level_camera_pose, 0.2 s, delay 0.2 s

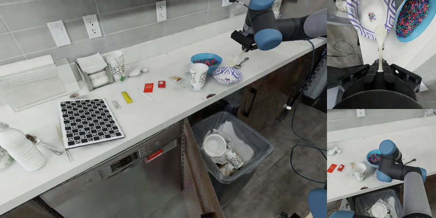R 392 358 853, 21 81 54, -64 -31 71, 11. Camera 507, -4 65 76, 100 6 0
R598590463521581554436469571011

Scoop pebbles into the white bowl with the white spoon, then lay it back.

R600589464518588544442473577000
